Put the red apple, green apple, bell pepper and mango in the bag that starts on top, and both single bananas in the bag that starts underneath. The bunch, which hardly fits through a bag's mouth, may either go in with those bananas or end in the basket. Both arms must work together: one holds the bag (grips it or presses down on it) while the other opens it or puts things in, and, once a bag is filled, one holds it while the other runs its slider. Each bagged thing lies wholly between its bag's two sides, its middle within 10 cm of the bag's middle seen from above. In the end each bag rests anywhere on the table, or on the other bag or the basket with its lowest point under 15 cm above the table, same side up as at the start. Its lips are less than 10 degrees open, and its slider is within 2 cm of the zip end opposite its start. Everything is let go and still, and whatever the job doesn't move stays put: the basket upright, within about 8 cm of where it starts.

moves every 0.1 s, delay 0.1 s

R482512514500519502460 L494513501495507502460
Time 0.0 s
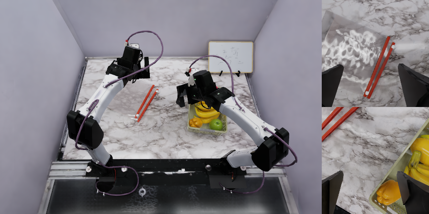C561 R533690368458568560588516545092 L472680399507566575600493497092

R463523527501537505460 L488527503490514505460
R442533537502547507460 L479539505487517507460
R431532543505550509460 L472548506484517508488
R434525545507553509460 L473549505484518508492
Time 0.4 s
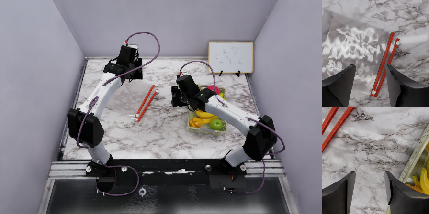C561 R518705372477574564597515518037 L467688402511573568599497488043

R438521542507554508464 L474546504484518508500
R442521538507548507485 L475544504484518507500
R449526530505541503495 L475541505485518507500
R466529522504530499500 L474535508487517506500
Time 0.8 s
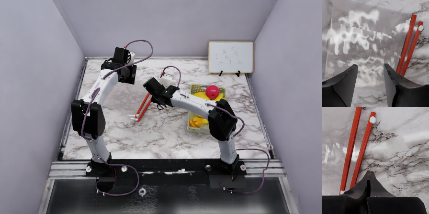C561 R491716386502570571594524475000 L456706403513586549596501473042

R478529516504521497500 L474530511489516505500
R494527509504512496500 L477529511490514504500
R500523507506506497500 L479530511491512503500
R504523504505504498500 L485532510494509502500
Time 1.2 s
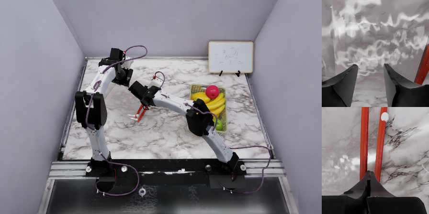C561 R486726389510570571591522465000 L449716406513591539593502464042

R506527502504504498500 L490533510497507501500
R505522502504504498500 L496532509500504500500
R503518503504504498500 L500534509503503499500
R503514503504503498500 L501536506502502499500
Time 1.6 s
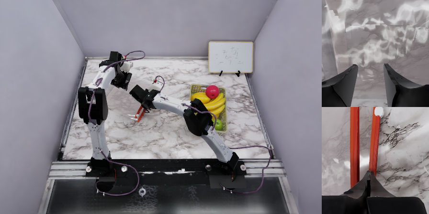C561 R487732389511570571590523463000 L447726407513593535592502460042

R503513503504503498500 L501535506502502499500
R505514501503503497500 L501531505501502499500
R506515501503503496500 L501529502500502499500
R506512501503503496500 L501520502
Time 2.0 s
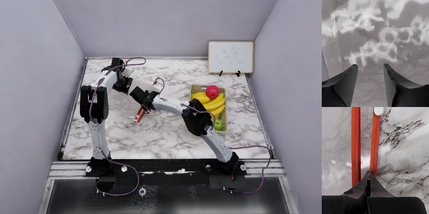C561 R487735389511569571590524463000 L446736406514593534591501459042

R507512500502502496500 L501514502
R507512499502502495500 L500513501
R507512498501502495500 L500513501
R507512498501502495500 L500513501
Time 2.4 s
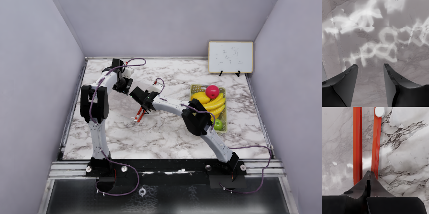C561 R486735389511569572589525463000 L446736406514593534591501459042

R507512498501502495500 L500513501
R507511498500501495500 L500513501
R507511498499501496500 L500513501
R507511498498501496500 L500513501
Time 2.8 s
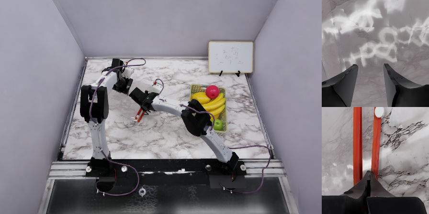C561 R486735389513566574589525462000 L446736406514593534591501459042

R507511498498500497500 L500513501
R506511497498500497500 L500513501
R505511496497499498500 L500513501
R505511496496499498500 L500513501
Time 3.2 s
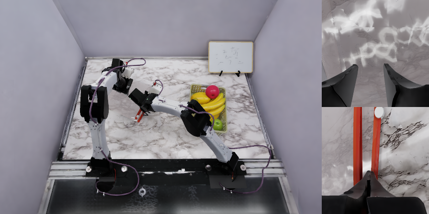C561 R486735389514564575589525462000 L446736406514593534591501459042

R505511496495499498500 L500513501
R505511496495499498500 L500513501
R505511496495499498500 L500513501
R505511496495499498500 L500513501
R505511496495499498500 L500513501
R505511496495499498500 L500513501
R505511496495499498500 L500513501
R504508496494502498500 L500512501
R503505495493505497500 L500511501
R497504498494504498500 L500511501
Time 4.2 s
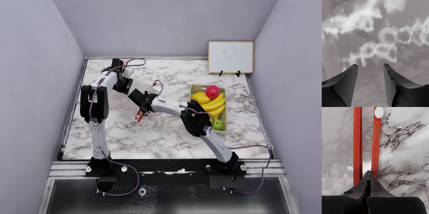C561 R486735389516565574589524461000 L447736406514593534591501459042

R493504500495502498500 L500511501
R491504499495500499500 L500511501
R490503500496499500500 L500511501
R489501501497499502500 L500511501
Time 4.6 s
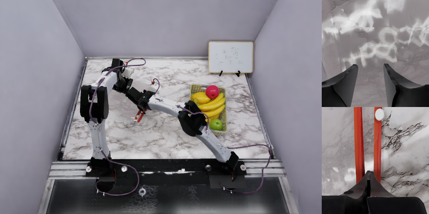C561 R486735391521565573589519458000 L447736406514593534591501459042

R488499501498498504500 L500511501
R487495501498498506500 L500511501
R486491501499498507500 L500511501
R484487502500498509500 L500511501
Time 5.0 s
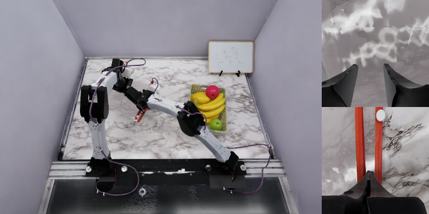C561 R485735391521565573589518458000 L447736406514593534591501459042

R483484503500497510500 L500511501
R482481503501497511500 L500511501
R482481503501497511500 L500511501
R483479503502498512500 L500511501
R483476502502498514500 L500511501
R483473503503498516500 L500511501
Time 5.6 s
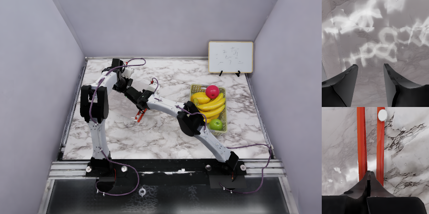C561 R485735392520565573588520458000 L447736406514593534591501459042

R482470503504498517500 L500511501
R482470503503498516500 L500511501
R482470503502498515500 L500511501
R482470503501498514500 L500511501
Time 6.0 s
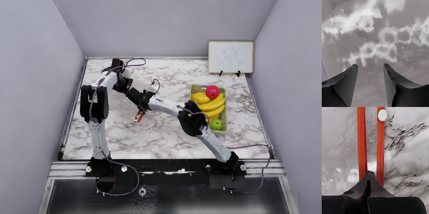C561 R485735392518564575588524458000 L447736406514593534591501459042

R482470503501498513500 L500511501
R482470502501498513500 L500511501
R482470502501498513500 L500511501
R483471503501498513500 L500511501
R484471503502498512500 L500511501
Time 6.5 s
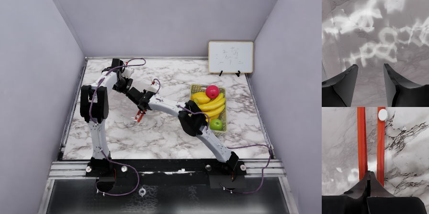C561 R484734391516566573587525458000 L446736407514593534591501459042

R484472503503498511500 L501511501
R487475504504499508500 L501511500
R491486504504500505500 L502511499
L501511499
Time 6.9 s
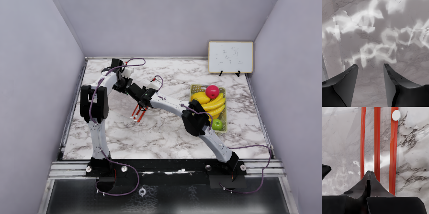C561 R479725393506565576583538460000 L446736407514593535591502459042

R505510498500500494500 L501511499
R508511497499500493500 L501511499
R509512498499501493500 L501511499
R510511499499501493500 L502511499
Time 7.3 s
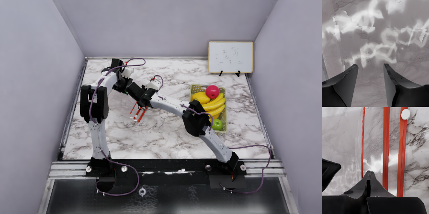C561 R478725393505564576583540461000 L446736407514593535591502459042

R510511499499501493500 L501511499
R509510499499501494500 L501511499
R507510500499500495500 L501511499
R504508500499500496500 L502511499
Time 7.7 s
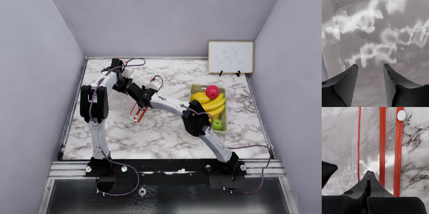C561 R480726392508565576584536460000 L446736407514593535591502459042

R502505500 L502511498
L501511499
L501511499
R499497501 L501511499
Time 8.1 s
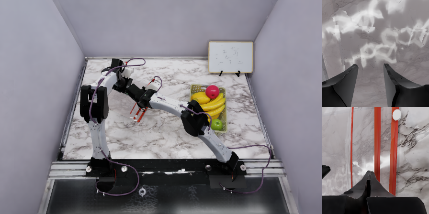C561 R481728392510565575585533460000 L446736407514593535591502459042

R499497501 L502511498
R499497501 L501511499
R500498501 L501511499
L501511499
L501511499
R493495504505497508500 L502511499
R487491508511495515500 L501511499
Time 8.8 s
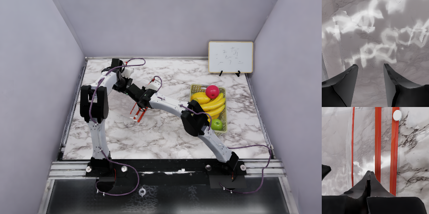C561 R480728392509565576585534460000 L446736407514593535591502459042

R489491507512495519500 L501511499
R488480508513496523500 L501511499
R484468510514498527500 L501511499
R485471507513498527500 L502511498
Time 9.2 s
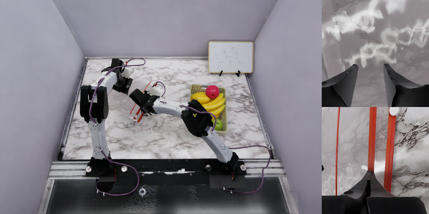C561 R481732391500558581582547467000 L446736407514593535591502459042

R482471509514497530500 L501511498
R477470512515497533500 L502511499
R479478511512499533500 L501511499
R485485509508502532500 L501511499
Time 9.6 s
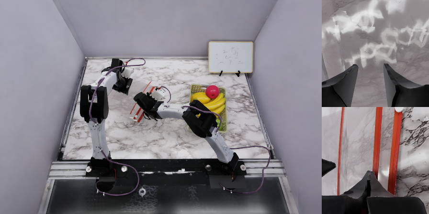C561 R479733392491550586573562472000 L446736407514593535591502459042

R489484506499504519500 L501511499
R492482505492505507500 L501511499
R488478507490504499500 L502489495502501499500
R488482506490502495500 L501467492505502498500
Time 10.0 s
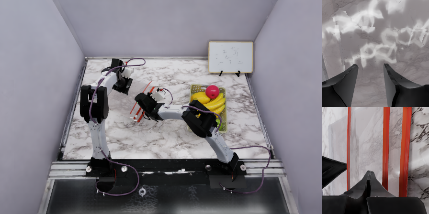C561 R473724395489548587563571469000 L446735407514592535591502459042

R488495505493499492500 L502446491522504495500
R488506504494497489500 L502425491539505492500
R486518493485482498500 L502412481551506490500
R484522482476467509500 L501403482559507489500
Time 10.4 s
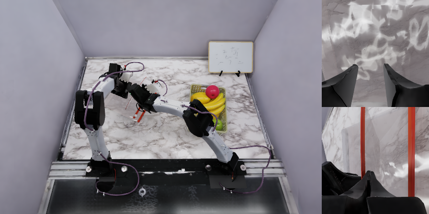C561 R468722397486554583568566469000 L446725394521582554590506457042

R494524479470462517500 L498413478557507491500
R504518485469463521500 L496427471552507493500
R507503496477473522500 L502446471541506495500
R502492500484479521500 L509458472533506496500
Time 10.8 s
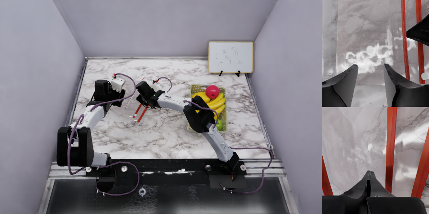C561 R474736397462572558569564465000 L444712380528552581589517458042

R493495494491484517500 L517469481524503498500
R489503490495487512500 L519479486517499500500
R489504489497490509500 L529487487511500500500
R492503491498493507500 L532493485508501500500
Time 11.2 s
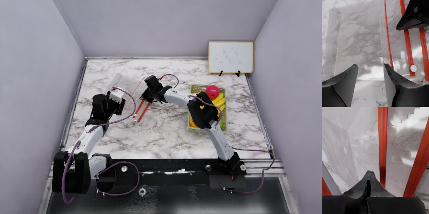C561 R473735397452572551566567467000 L451711374533542585587522455042

R494503493498494506500 L520491491507499499500
R494504494498495505500 L507487498506497498500
R495503495499496504500 L496483506506494498500
R495503495499496504500 L494482508506495497500
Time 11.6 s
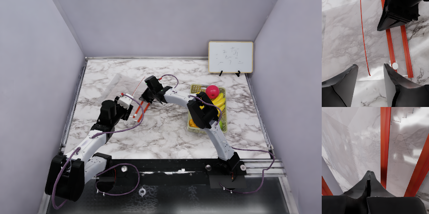C561 R472735396450571550565569468000 L457713369535542584585524453042

R496504495499497503500 L496482507506496497500
R498504497499498502500 L497482507506496497500
R498502498 L498484506505497498500
L498487505504498498500
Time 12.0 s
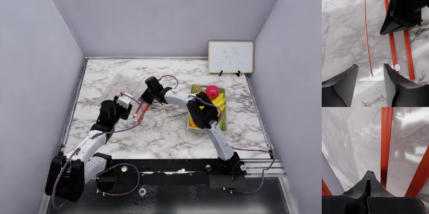C561 R471736395447570548564570470000 L456711370533539586587524456042

L499491503503499499500
L500493503
R502502500 L501495502
R502502500 L501496502
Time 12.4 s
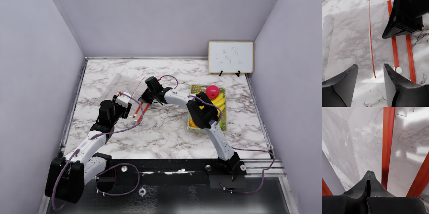C561 R471736395446570548564570470000 L456709371533537587587524457042

L501497501
L501498501
hold
hold
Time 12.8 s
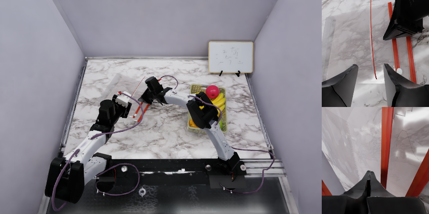C561 R471736395446570548564570470000 L456708371533536587587524457042

hold
R498493503500498500500 L503505514503499499500
R495486505500497500500 L506510527506497498500
R495485506500497500500 L506511528506497498500
R495490507 L503514525505498498500
R497497507 L502510520505499499500
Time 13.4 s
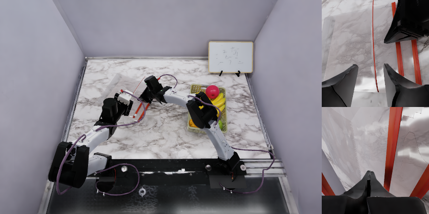C561 R470734396445569547565571471000 L457715379531536588588524460042

R498502506 L502506518506500498500
R499504506 L501513513502500500500
R499500506 L499511510501500500500
R500500506 L498509508500500500500
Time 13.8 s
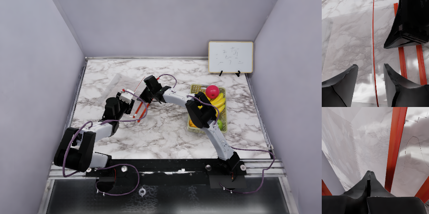C561 R469736396445570546565570471000 L458718382531534589588524460042

R500502506 L497509507
R500503506 L498510505499500501500
R500503506 L498511504
R501505505 L499511503498501501500
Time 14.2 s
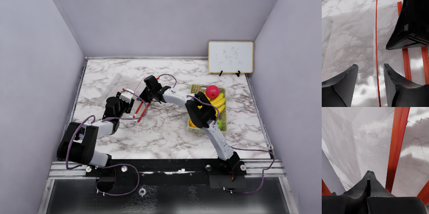C561 R469736396444569546565571472000 L457721384529535589589524461042

R501506505 L499511503
R502506505 L499508502
R502506505 L500506501
R502506504 L500505499
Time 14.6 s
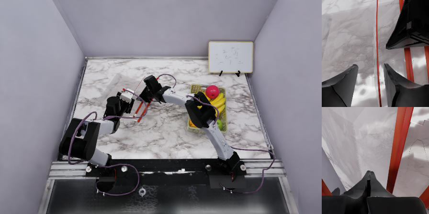C561 R468736397444569546564571472000 L456723385529536589589524462042

R503506504 L500504499
R503506504 L501504499
R503506503 L501505498
R504506503 L501505498
